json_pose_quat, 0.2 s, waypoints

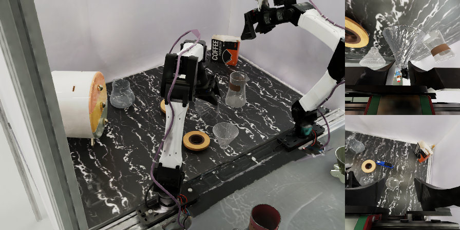R 339 -300 312, 87 15 -47, 18 -98 3, 89. L 246 -63 133, -4 -32 -95, 62 -75 23, 35. Camera -616 690 938, 66 -43 -62, -54 -84 0
{"right": {"position": [0.339, -0.300, 0.312], "rotation": [0.035, -0.852, -0.086, -0.515], "gripper": 0.089}, "left": {"position": [0.246, -0.063, 0.133], "rotation": [0.149, 0.933, 0.319, -0.072], "gripper": 0.035}}

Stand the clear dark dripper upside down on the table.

{"left": {"position": [0.230, -0.112, 0.135], "rotation": [0.151, 0.885, 0.393, -0.199], "gripper": 0.000}}
